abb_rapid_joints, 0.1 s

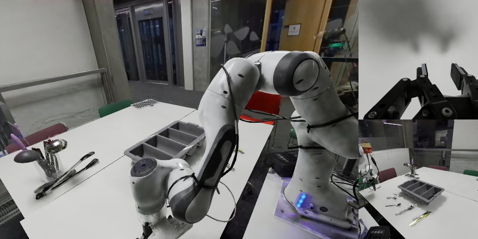R joints 46 34 8 -111 -7 145 75, 369 497 58, -1 0 -100, 29 96 -1, 40. Camera 74 717 689, 56 -71 -42, -80 -60 -6
MoveAbsJ [45.6,34.1,7.8,-110.8,-7.5,144.6,75.4], vmax, fine, tool0;
g_MoveTo 39.6;

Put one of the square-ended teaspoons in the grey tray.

MoveAbsJ [44.1,28.8,5.8,-119.6,-5.5,148.9,80.1], vmax, fine, tool0;
